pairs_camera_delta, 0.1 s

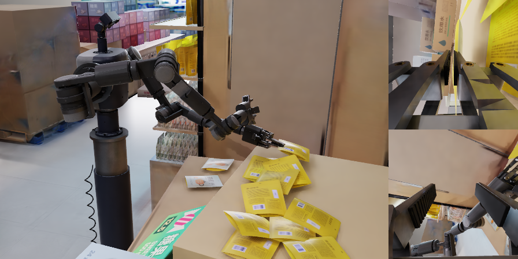R 263 -99 1811, 35 -21 91, 24 96 13, 63. L 406 73 1861, 81 32 -49, -20 94 28, 5. Camera 988, 0 -94 -34

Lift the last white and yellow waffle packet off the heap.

R: position x=+0 y=+0 z=+0 grip=+3 | L: position x=-1 y=-13 z=+3 rotation rx=-0.3 ry=+0.1 rz=-0.6 grip=-1
